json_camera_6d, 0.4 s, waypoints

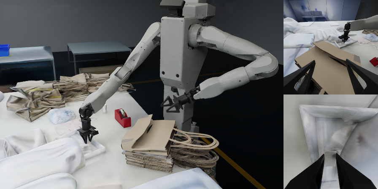R -355 307 1802, 2 95 30, -72 22 -65, 31. L 142 81 1661, -91 40 -15, -29 -32 90, 85. Base. Head 0 52. Camera 960, 0 -94 -34
{"right": {"position": [-0.355, 0.307, 1.802], "rotation": [0.690, 0.206, -0.694, -0.723, 0.224, -0.653], "gripper": 0.031}, "left": {"position": [0.142, 0.081, 1.661], "rotation": [-0.310, -0.862, -0.401, -0.290, -0.316, 0.903], "gripper": 0.085}, "base": [0.000, 0.000, 0.000], "head": [0.001, 0.909]}

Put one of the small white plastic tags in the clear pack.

{"right": {"position": [-0.353, 0.336, 1.828], "rotation": [0.680, 0.219, -0.700, -0.733, 0.244, -0.636], "gripper": 0.028}, "left": {"position": [0.142, 0.081, 1.661], "rotation": [-0.311, -0.862, -0.401, -0.291, -0.315, 0.903], "gripper": 0.085}, "base": [0.000, 0.000, 0.001], "head": [0.000, 0.908]}
